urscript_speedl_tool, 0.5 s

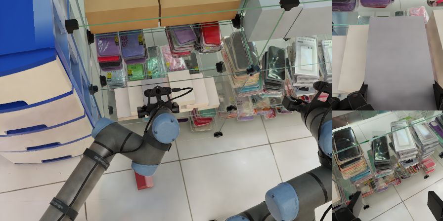R 442 864 395, 19 75 64, 96 0 -29, 88. L 3 1099 481, -10 80 59, 99 0 16, 75. Camera 1527, 3 92 39, 100 -4 0

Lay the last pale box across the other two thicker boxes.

speedl(in_tool([0.000, 0.000, 0.000, 0.00, 0.00, 0.00]), a=5) # right
rq_move(0) # right
speedl(in_tool([0.023, 0.001, 0.040, 0.00, 0.00, 0.00]), a=5) # left
rq_move(65) # left
